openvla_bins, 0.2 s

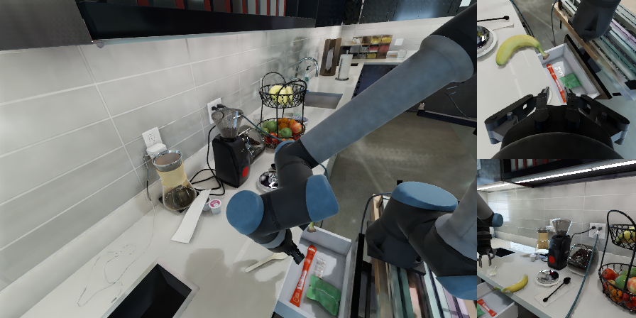R 152 255 550, 49 56 67, 53 42 -74, 34. Camera 607, -7 -84 -55

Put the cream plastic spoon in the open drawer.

115 141 138 130 136 132 90
